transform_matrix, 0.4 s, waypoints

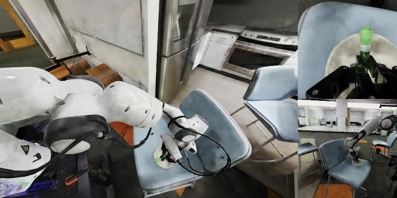R 552 -170 58, -55 1 -83, 2 100 -1, 17. Camera 393 -323 773, 30 64 -71, 90 -44 -1
matrix: -0.832 0.024 -0.555 0.552 0.023 1.000 0.007 -0.170 0.555 -0.007 -0.832 0.058; gripper: 0.017

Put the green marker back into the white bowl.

matrix: -0.826 0.013 -0.563 0.551 0.011 1.000 0.006 -0.170 0.563 -0.001 -0.827 0.059; gripper: 0.050
